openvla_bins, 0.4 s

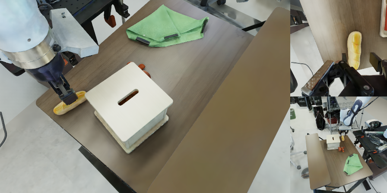R -205 -10 534, 0 45 89, 62 70 -35, 52. Camera 535, 1 -45 -89

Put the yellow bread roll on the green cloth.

129 141 152 128 128 128 150
